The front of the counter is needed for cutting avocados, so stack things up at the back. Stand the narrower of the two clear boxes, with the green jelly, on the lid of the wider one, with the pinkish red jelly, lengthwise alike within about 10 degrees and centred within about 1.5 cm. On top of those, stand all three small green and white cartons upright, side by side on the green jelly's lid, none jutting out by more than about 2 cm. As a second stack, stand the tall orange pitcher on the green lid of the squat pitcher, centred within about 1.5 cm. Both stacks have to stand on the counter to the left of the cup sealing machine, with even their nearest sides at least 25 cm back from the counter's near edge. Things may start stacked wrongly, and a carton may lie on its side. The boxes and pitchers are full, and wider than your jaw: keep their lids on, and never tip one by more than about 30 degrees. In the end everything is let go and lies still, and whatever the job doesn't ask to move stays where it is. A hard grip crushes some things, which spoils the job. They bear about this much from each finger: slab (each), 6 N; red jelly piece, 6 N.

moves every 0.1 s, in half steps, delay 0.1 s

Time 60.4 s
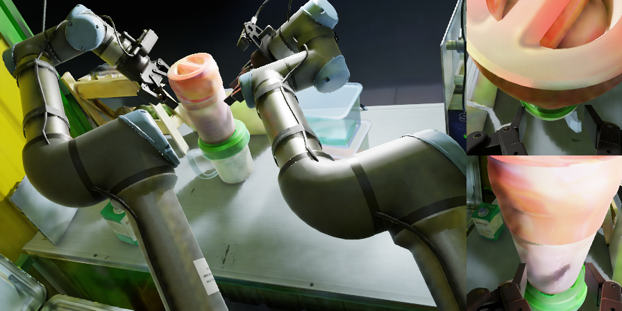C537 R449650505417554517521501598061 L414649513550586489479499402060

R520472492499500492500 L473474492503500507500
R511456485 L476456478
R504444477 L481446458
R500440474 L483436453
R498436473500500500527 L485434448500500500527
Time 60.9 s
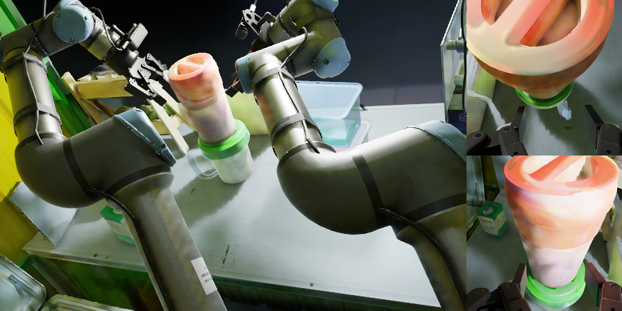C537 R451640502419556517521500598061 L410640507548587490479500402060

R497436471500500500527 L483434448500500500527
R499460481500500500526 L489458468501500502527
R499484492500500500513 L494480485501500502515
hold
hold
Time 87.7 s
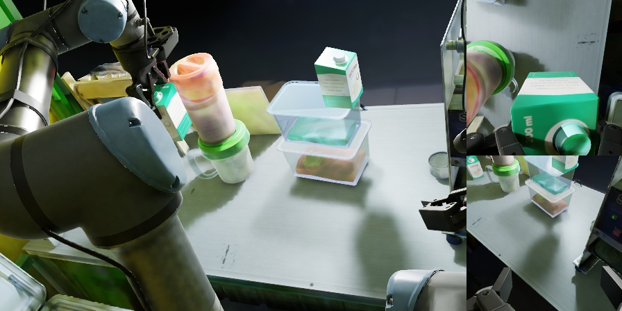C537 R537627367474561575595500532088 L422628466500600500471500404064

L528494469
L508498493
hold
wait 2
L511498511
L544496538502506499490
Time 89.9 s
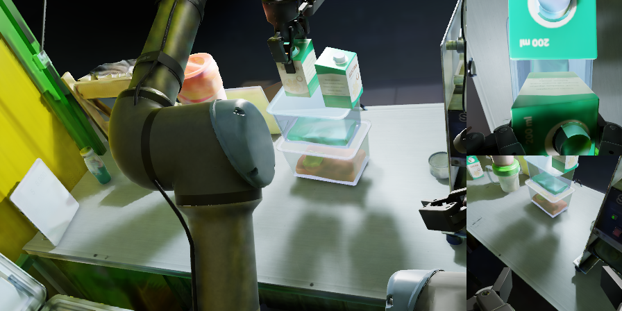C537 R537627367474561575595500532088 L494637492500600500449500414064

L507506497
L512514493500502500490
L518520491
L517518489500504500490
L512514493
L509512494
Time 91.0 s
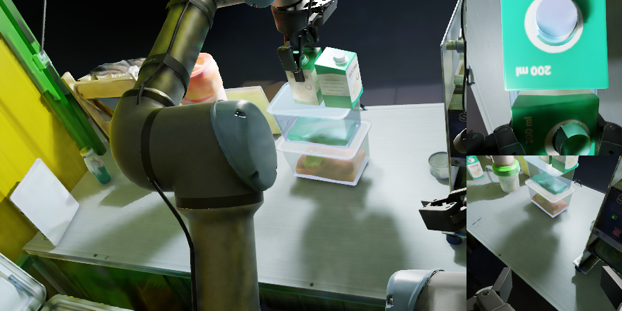C537 R537627367474561575595500532088 L498643490500600500448500415069

L500500500500500500518
L500500500500500500506
hold
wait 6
L499480498
L499458498
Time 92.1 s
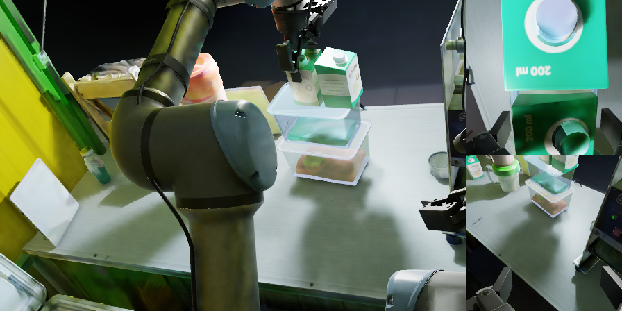C537 R537627367474561575595500532088 L498642490500600500448500415088

L498424494
L497410493
L498436494
L499476498
L500506500
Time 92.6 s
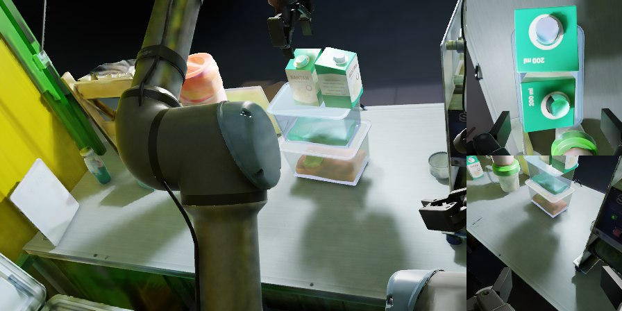C537 R537627367474561575595500532088 L498627489500600500448500415088

L498504501
hold
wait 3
L487500501
L450494503
L396486506
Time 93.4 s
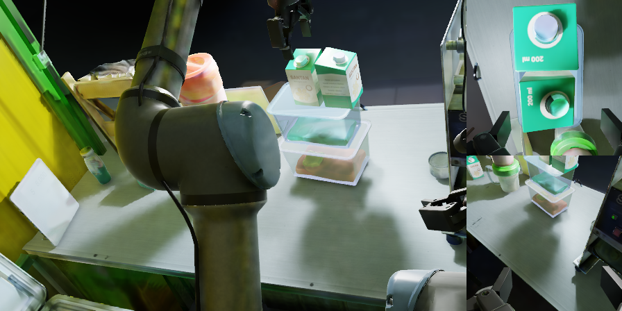C537 R537627367474561575595500532088 L492627489500600499448499415088

L345476501
L309474487500502500500
L286478469
L280484447
L286492430
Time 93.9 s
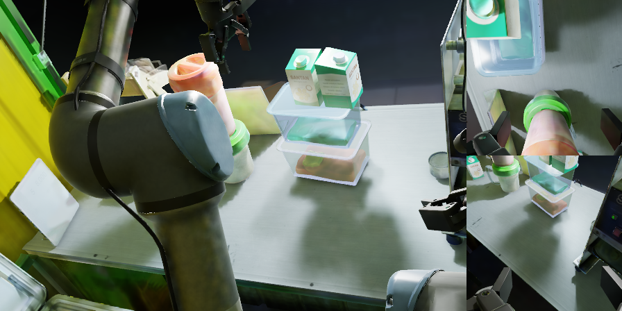C537 R537627367474561575595500532088 L452624485500600499447499415088

L301500415502502499500
L327506409
L360512412
L399512427
L439508451
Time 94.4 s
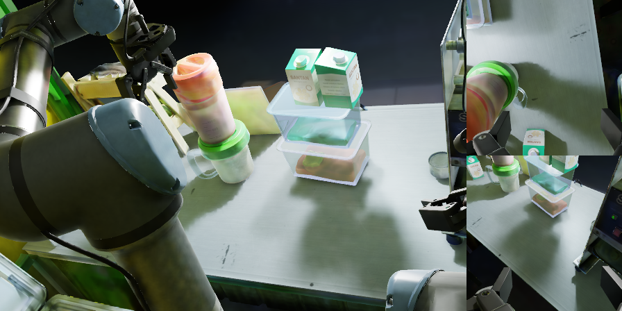C537 R537627367474561575595500532088 L415626466500600500446500416088

L476502478
L496498495
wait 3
L494504511
L477518544500502500500
L450540590500504500500
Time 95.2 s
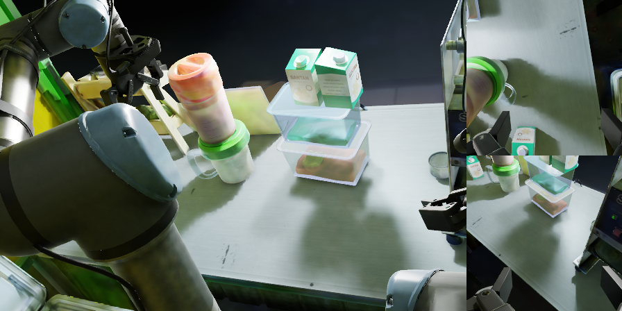C537 R537627367474561575595500532088 L409628468500600500446500416088

L421566629500506500500
L399594654
L383620664500506500500
L375642664500506500500
L373656649500508500500
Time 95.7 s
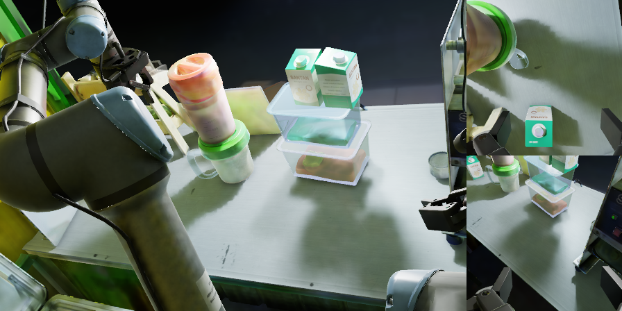C537 R537627367474561575595500532088 L386652503500600500442500419088

L379660627
L395648601500504500500
L417622573500504500500
L448580543
L476538516
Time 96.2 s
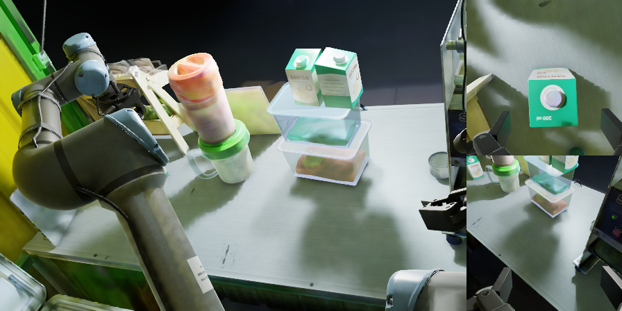C537 R537627367474561575595500532088 L366679521500600500439500421088

L493512503
L498504501
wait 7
L500512500
L500524500
L500534500
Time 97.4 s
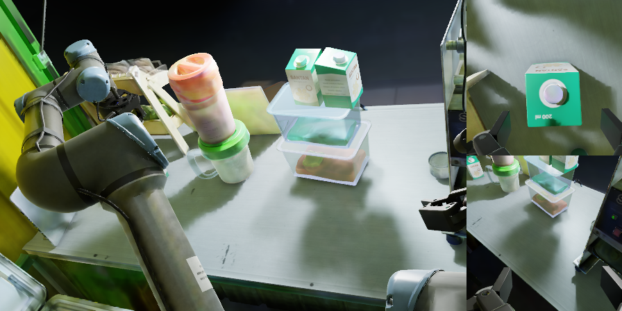C537 R537627367474561575595500532088 L366681521500600500439500421088

L502536499
L502532499498498501500
L502532499
L502532499
L502534499
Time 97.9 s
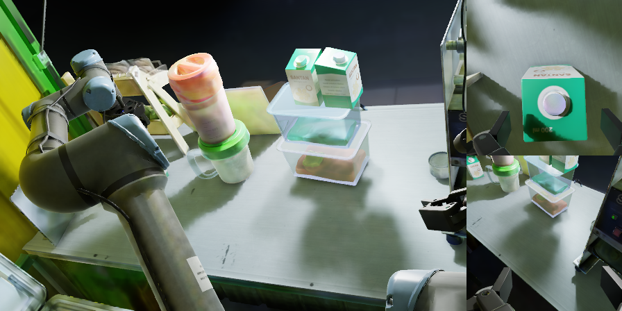C537 R537627367474561575595500532088 L366689521500600500440500420088

L502536499
L502536499
L502534499
L502534499
L502530499
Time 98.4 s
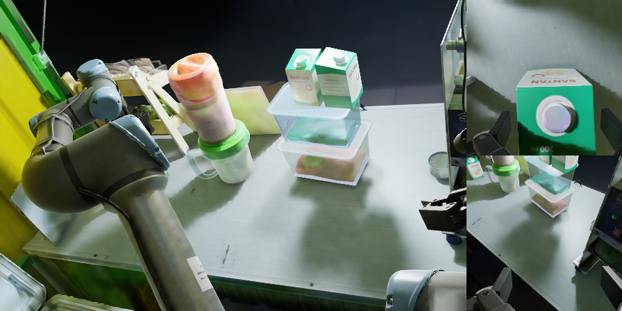C537 R537627367474561575595500532088 L366697521500600500440500420088

L502526499
L502516499500500500460
L502508499500500500460
L502502499500500500460
L502502499500500500460
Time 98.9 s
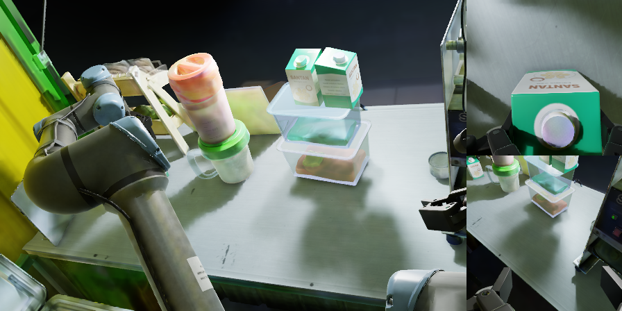C537 R537627367474561575595500532088 L366699521500600500440500420072

L502500499500500500460
L502500499500500500460
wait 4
L502488499
L502476499
L502452499
L503430501
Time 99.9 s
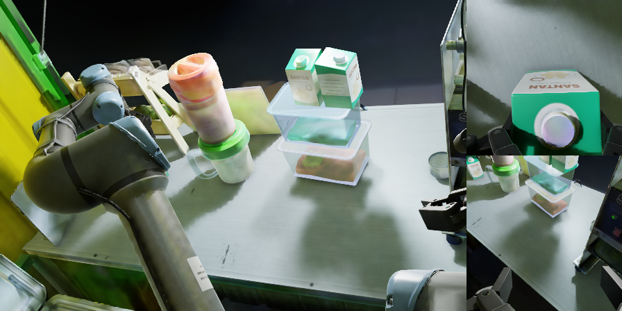C537 R537627367474561575595500532088 L366695521500600499440499420072

L527412498
L551404492
L572398490
L573396489
L575396489
